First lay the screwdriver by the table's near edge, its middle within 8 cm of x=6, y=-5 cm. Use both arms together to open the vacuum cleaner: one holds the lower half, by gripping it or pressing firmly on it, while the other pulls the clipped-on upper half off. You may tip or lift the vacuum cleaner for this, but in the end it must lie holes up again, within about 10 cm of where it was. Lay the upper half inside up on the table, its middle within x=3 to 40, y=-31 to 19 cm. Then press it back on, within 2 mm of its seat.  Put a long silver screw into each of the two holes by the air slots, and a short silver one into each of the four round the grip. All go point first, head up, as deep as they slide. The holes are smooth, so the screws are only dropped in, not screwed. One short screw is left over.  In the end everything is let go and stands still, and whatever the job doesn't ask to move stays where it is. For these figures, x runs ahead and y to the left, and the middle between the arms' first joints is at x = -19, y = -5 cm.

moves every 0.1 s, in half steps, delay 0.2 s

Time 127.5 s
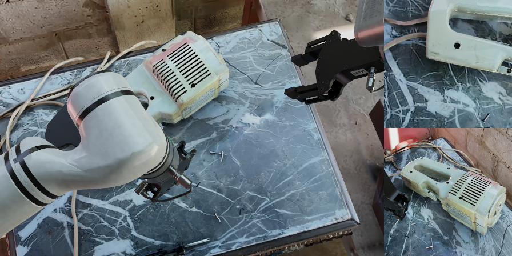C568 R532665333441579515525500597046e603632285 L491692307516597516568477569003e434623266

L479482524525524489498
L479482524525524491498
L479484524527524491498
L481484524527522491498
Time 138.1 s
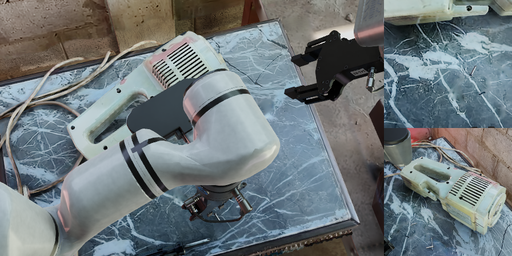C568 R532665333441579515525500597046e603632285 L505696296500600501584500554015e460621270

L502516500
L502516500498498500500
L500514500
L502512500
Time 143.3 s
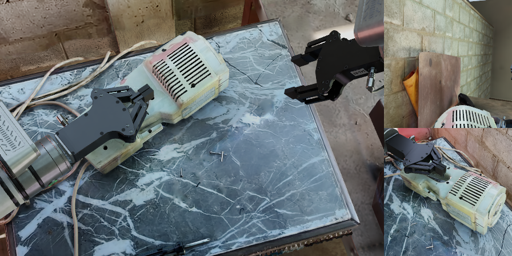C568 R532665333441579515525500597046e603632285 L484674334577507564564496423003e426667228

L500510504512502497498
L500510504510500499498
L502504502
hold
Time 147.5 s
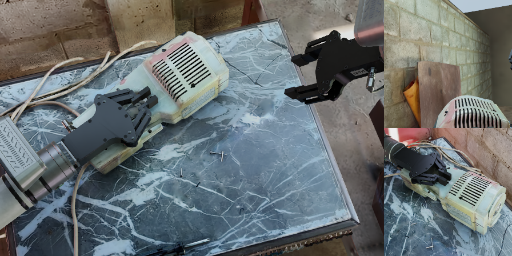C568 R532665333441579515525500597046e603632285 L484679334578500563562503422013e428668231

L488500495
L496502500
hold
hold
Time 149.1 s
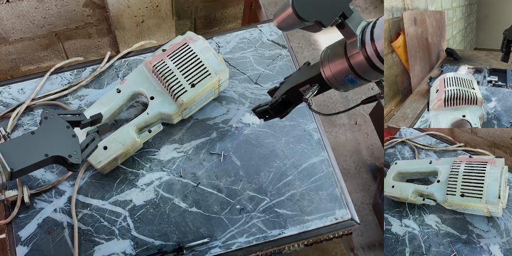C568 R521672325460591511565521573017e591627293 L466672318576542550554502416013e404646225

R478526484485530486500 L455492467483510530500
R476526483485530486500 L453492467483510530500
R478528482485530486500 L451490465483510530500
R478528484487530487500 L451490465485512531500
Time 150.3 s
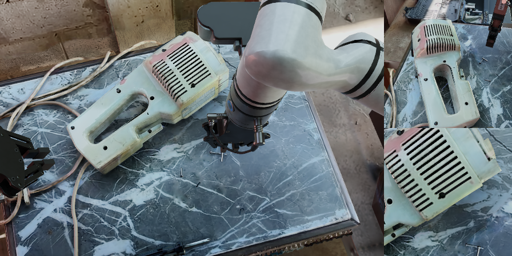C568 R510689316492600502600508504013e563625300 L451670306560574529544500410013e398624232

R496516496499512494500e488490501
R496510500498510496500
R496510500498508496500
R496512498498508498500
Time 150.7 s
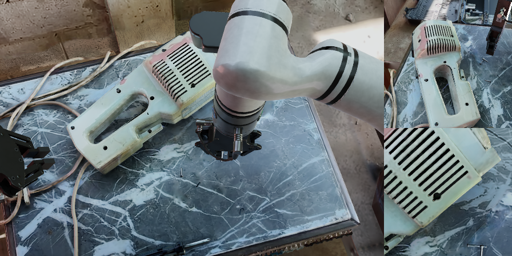C568 R510692315497600501600503494013e559625299 L451670306560574530544500410013e398624232

R496512498498508498500
R498512500500508496500
R498508498
R498504498
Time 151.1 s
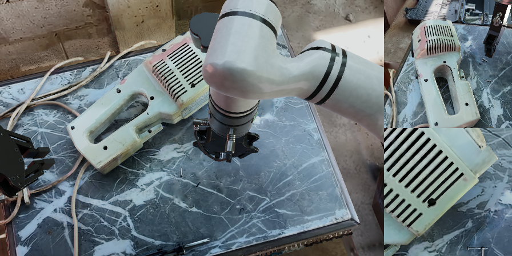C568 R509695315500600500599500488013e557625299 L451670306560574529544500410013e398624232

hold
hold
R498514500
R498522500
R500524498
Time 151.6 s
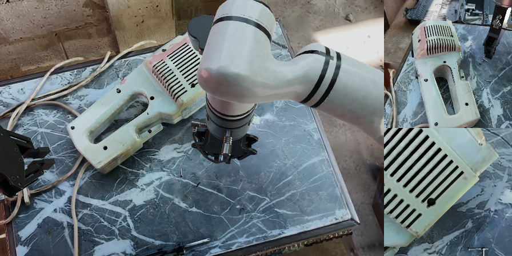C568 R509696315500600501599500488013e556626299 L451670306560574529544500410013e398624232

R502520500
R500516500
R500514500
R500514500
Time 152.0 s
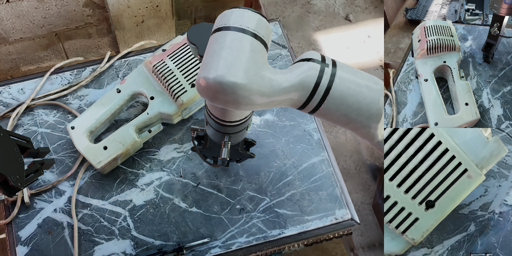C568 R509700315500600501599500488013e557628299 L451670306560574529544500410013e398624232

R500510500
R498508500
R498510500
R496510500
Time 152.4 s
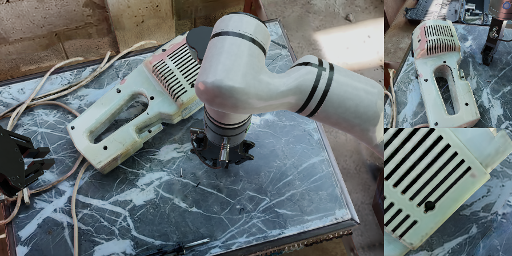C568 R509701315500600500599500488012e557629298 L451670306560574529544500410013e398624232

R496508500
R496508500
R496508500500500500488
R496508500500500500488
R496504498
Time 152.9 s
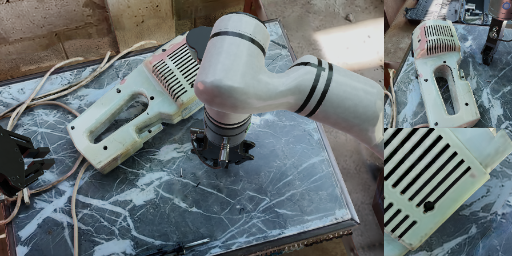C568 R509702315501600501599500488004e556629298 L451670306560574529544500410013e398624232

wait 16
R500498498
R502492496
R501492486
R500494480
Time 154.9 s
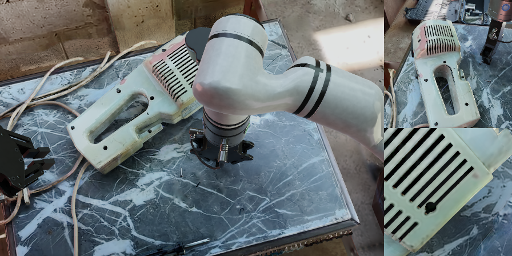C568 R508702314500600500599500488001e556629298 L451670306560574529544500410013e398624232

R498498478
R496500477
R496506483
R497510492
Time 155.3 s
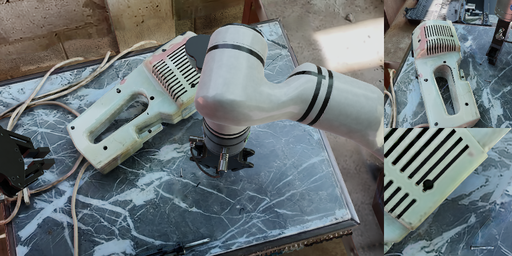C568 R508701311500600501599500487001e557630298 L451670306560574529544500410013e398624232

R498508498
hold
R502498500498500500515
R504492498498500500515
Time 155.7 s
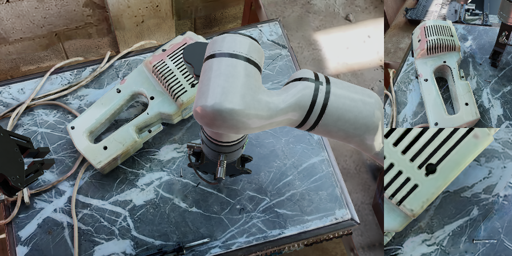C568 R508702310500600500599500488001e556631298 L451670306560574529544500410013e398624232

R507494509500502500512
R510498517
R504498517
R502498516
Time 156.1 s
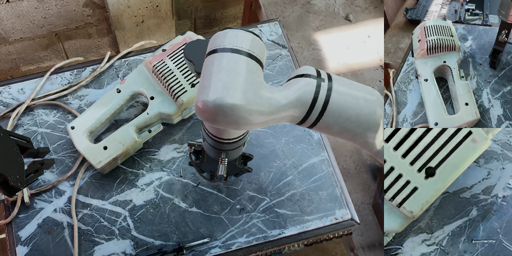C568 R508701311500600500599500488015e557630298 L451670306560574529544500410013e398624232

R502498516
R502498516
R503498514
R501500510500500500494
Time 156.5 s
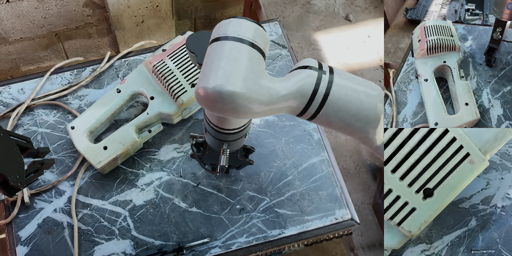C568 R509701313500600500599500488015e557629298 L451670306560574529544500410013e398624232

R501502506500500500494
R500504504
R498506502
R498506502
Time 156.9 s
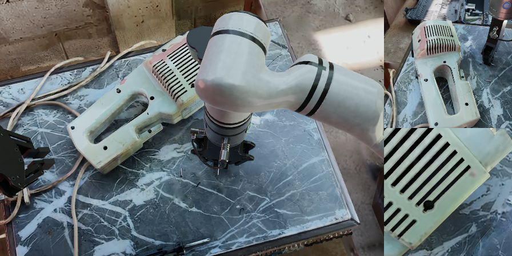C568 R509701314500600500599500488010e556629298 L451670306560574529544500410013e398624232

R498504500
R498504500500500500491
R498504500500500500491
hold
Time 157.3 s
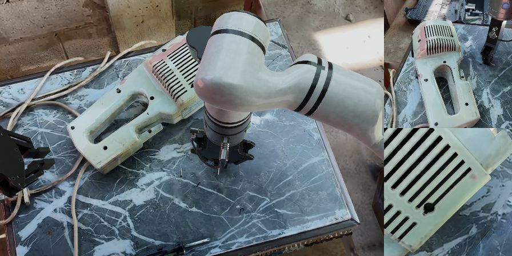C568 R508702315500600500599500488003e557629298 L451670306560574529544500410013e398624232

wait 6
R500480500503490506497
R500460500505482513497
R494456503506478519497
R487464505508474521497
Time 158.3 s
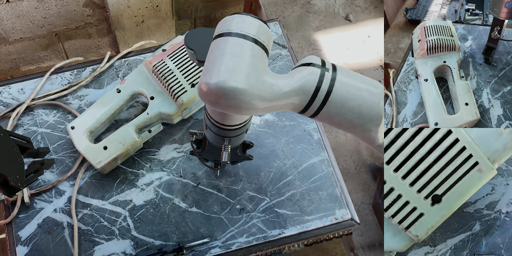C568 R508698314495600501600505495003e559629299 L451670306560574529544500410013e398624232

R479472504510474523497
R476476503510474523497
R474478503512474523497
R472480503514476524497
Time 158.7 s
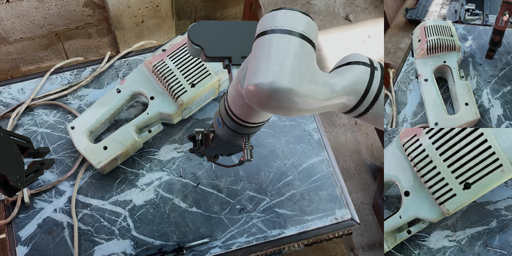C568 R503692314479598505597520516003e568630299 L451670306560574529544500410013e398624232

R474482503514478524497
R476480503516478524497
R476480503518478524497
R476482503518478524497
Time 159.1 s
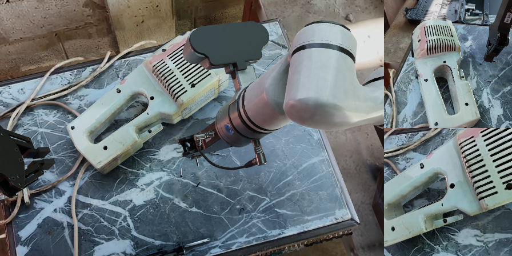C568 R497688314461592509587533536003e575634297 L451670306560574529544500410013e398624232

R476484503518480524497
R476484503518482524497
R476486501520482524497
R474486501522482524497
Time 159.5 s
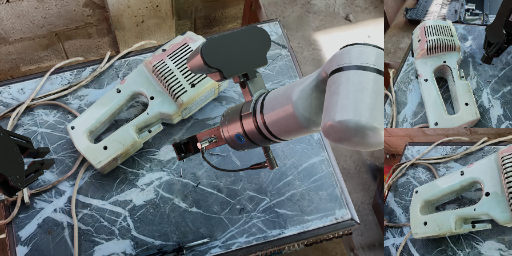C568 R491685315444582513573541555003e583640292 L451670306560574529544500410013e398624232

R474486501522482522497
R474486501522484522497
R474486501522486524497e517552455
R472490499522486522497e513552453
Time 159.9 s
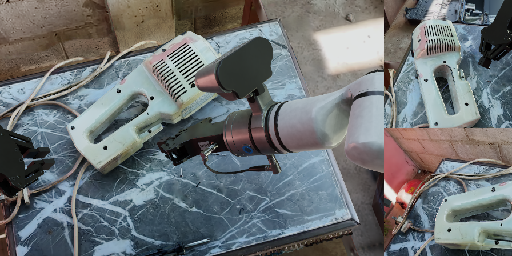C568 R485682315430569517557540572003e589648286 L451670306560574529544500410013e398624232

R470488499524486523497
R470488497526486523497
R472492499524488523497
R472492499524490521497
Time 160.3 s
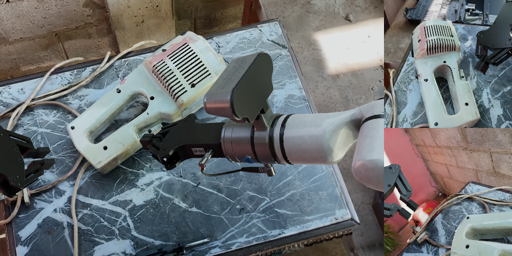C568 R479679315417553520541533585003e591657277 L451670306560574529544500410013e398624232

R470492499524492521497
R468490499526490521497
R468492501526492519497
R468492501526494519497
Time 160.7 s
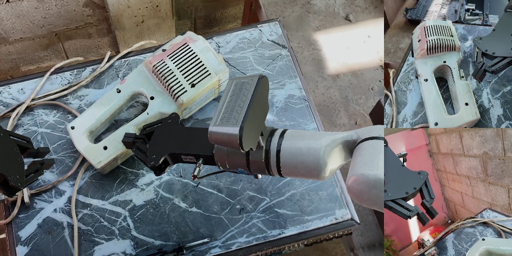C568 R472677315409536521529518594003e591663270 L451670306560574529544500410013e398624232

R480494498513496511497
R484498502511498509497
R480496502523496510497e480522478
R480500498515498512497e478524476
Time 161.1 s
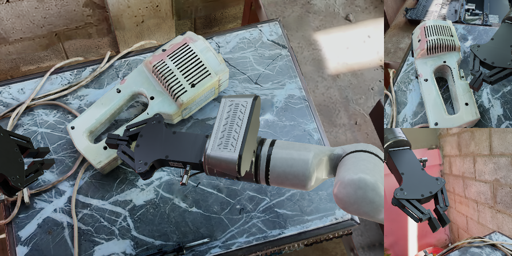C568 R467676316405524523524504597003e589667266 L451670306560574529544500410013e398624232

R490502501507500509497
R496508502507500507497
R498510500508498505497
R498510500504500504497
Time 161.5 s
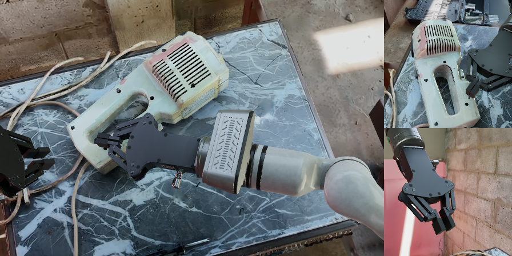C568 R464677315404516523522494597003e586670262 L451670306560574529544500410013e398624232

R498508502506500505497
R498510500506498505497
R500504500
hold
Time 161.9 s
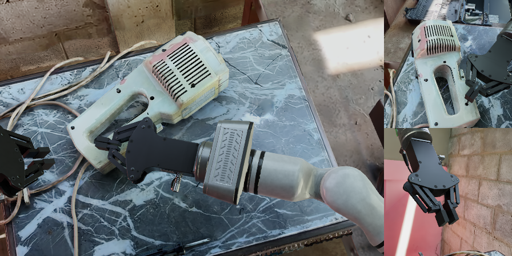C568 R464679315403512523522489597003e583672259 L451670306560574529544500410013e398624232

hold
hold
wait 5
R502502500502502502497
R506506501
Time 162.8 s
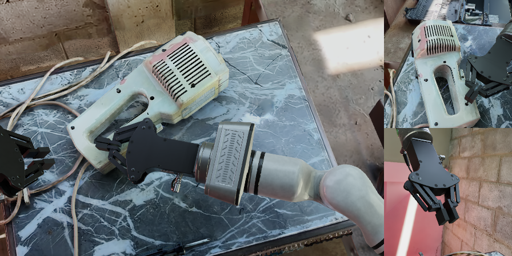C568 R464679315403511523522490597003e582673258 L451670306560574529544500410013e398624232

R504508500
R502506502e509494509
R500506502e511494511
R502510504
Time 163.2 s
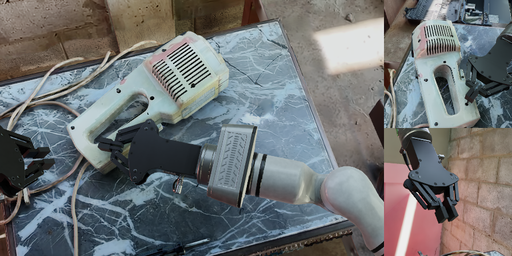C568 R464680315403510523522490597003e582674257 L451670306560574529544500410013e398624232

R502510502
R500508500
R500508500
R502508502
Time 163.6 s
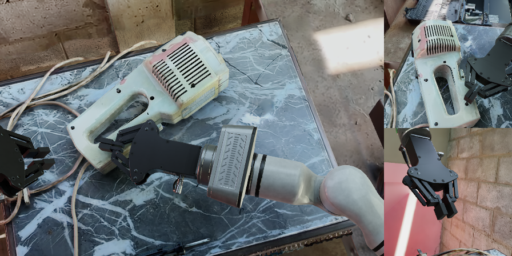C568 R464681315403510523522490597003e583673258 L451670306560574529544500410013e398624232

R500504500e507496507
Re507494509
hold
hold
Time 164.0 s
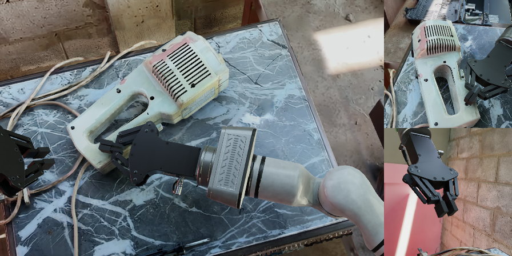C568 R464682315403510523523490597003e583673258 L451670306560574529544500410013e398624232

hold
hold
R502504500
R502506502
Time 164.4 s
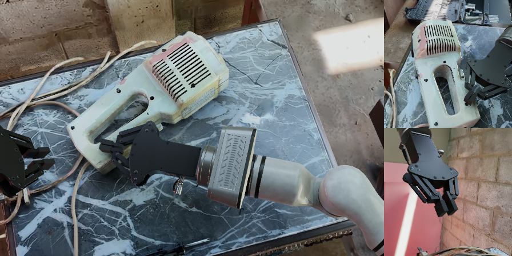C568 R464682315403510524523490597003e583673258 L451670306560574529544500410013e398624232

R500506502
hold
R500500500500500500514
R500500500500500500507
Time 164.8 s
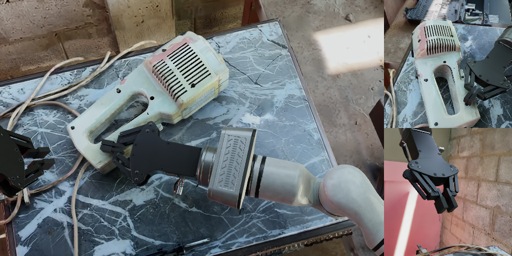C568 R465683316403511524522489597003e583673258 L451670306560574529544500410013e398624232

hold
hold
hold
hold
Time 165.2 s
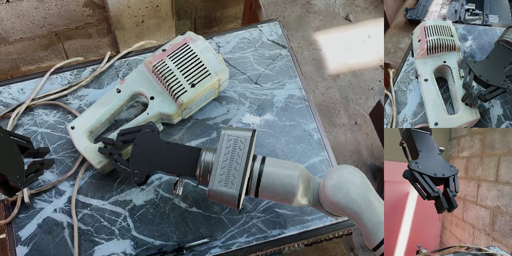C568 R465683316403511524522489597010e584673258 L451670306560574529544500410013e398624232

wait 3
R515484495
R527468491
R523482494
R510500499
R502506500
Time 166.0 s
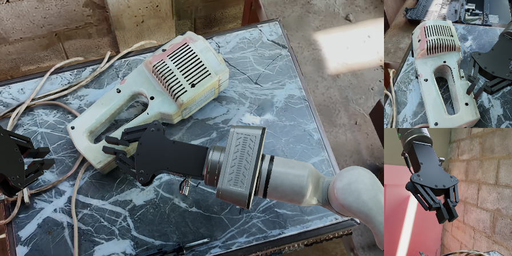C568 R468679314403510523522489597010e587672258 L451670306560574529544500410013e398624232

hold
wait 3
R506484501497500490500
R512468501496500479500
R527472507503498470500
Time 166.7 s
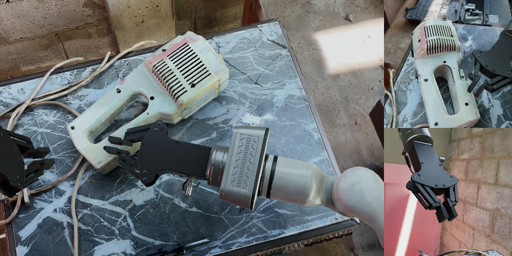C568 R468679314404514523523494597010e591666262 L451670306560574529544500410013e398624232

R539494512504496462500
R543504513504496460500
R541508510502498460500
R536512506494498461505
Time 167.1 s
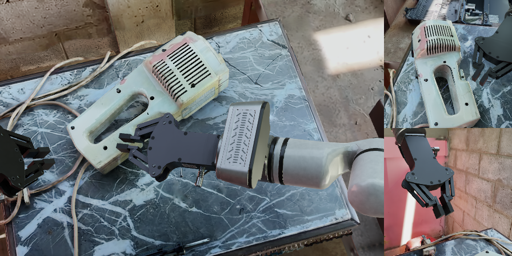C568 R475677315409536522520492598010e600649278 L451670306560574529544500410013e398624232

R533508508494498463505
R532508505492500463500e477440546
R530508505492500463500
R528508505492500465500
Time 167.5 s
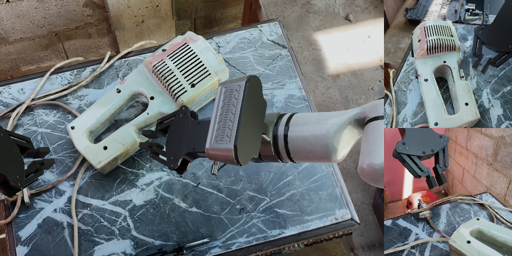C568 R482680316423561518519494598014e598636287 L451670306560574529544500410013e398624232

R527506507492500465500
R528510503492500463500
R528510503492500463500
R528512503492500463500
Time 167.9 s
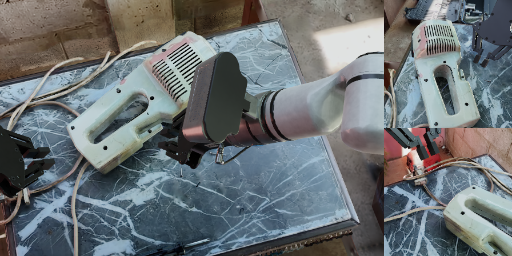C568 R489683317442580514518496598014e589625295 L451670306560574529544500410013e398624232

R528510503492500465500
R526512499492500465500
R526516499490500463500
R524518499490498465500
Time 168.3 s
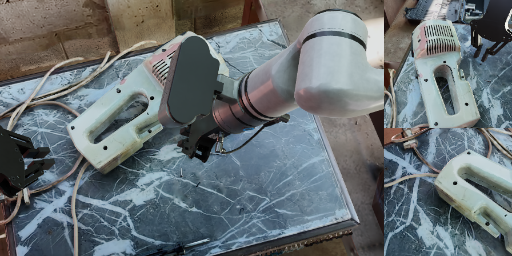C568 R496687319466594509519497598014e576616299 L451670306560574529544500410013e398624232

R521516496493498471500
R517512494494498479500
R509512493493496485500
R505516494495498487500
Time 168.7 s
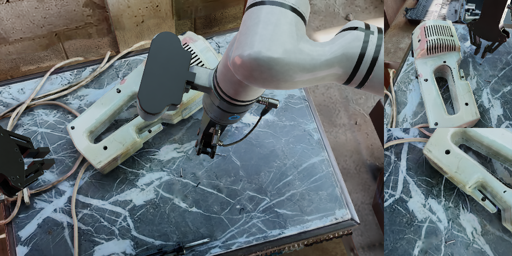C568 R502690319487599504518498598014e564612300 L451670306560574529544500410013e398624232

R503516494497498490500
R502512496497498492500
R502510496497498492500
R501510494499498492500
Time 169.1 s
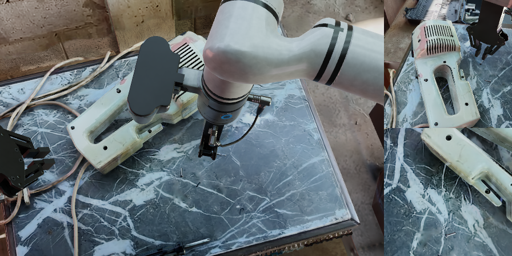C568 R503693319494600501517500599014e558612300 L451670306560574529544500410013e398624232

R501512494499498492500
R502510496497498494500
R500504498
R498500496
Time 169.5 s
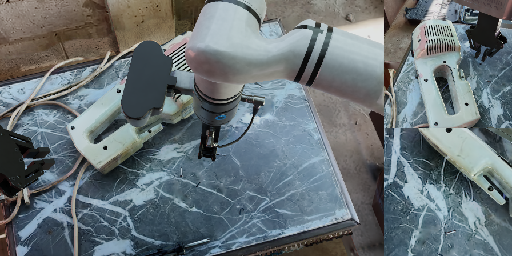C568 R504695319499600500516500599014e555613300 L451670306560574529544500410013e398624232

R497500494
R499502494
R499502494
R498500496
hold
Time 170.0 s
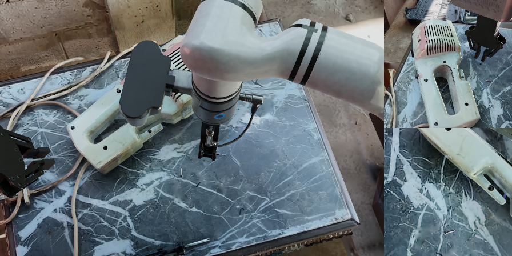C568 R504695319500600500516500599014e554613299 L451670306560574529544500410013e398624232

hold
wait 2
R500512500
R500522500
R500524500
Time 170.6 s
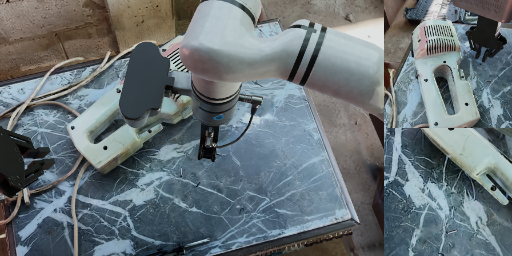C568 R504695319500600499516501599014e554613299 L451670306560574529544500410013e398624232

R500518500502502500500
R500514502
R500514502
R500514502
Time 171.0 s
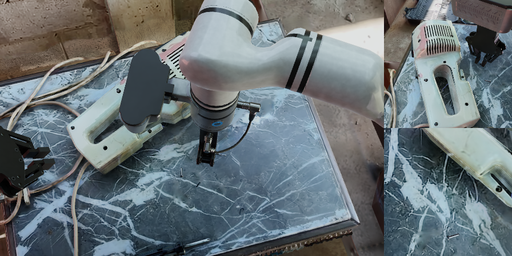C568 R504699319500600500517500599014e554615299 L451670306560574529544500410013e398624232

R502512502
R500510504
R498512504
R498508502
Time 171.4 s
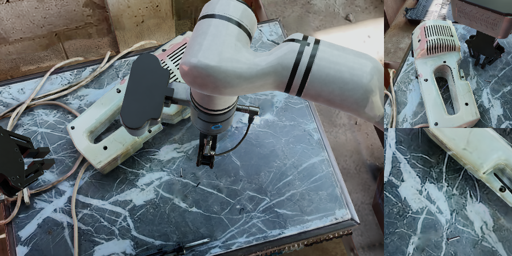C568 R504701319500600500517500599014e554616299 L451670306560574529544500410013e398624232

R498508502
R498508502500500500487
R498506502500500500487
R498504498500498500495
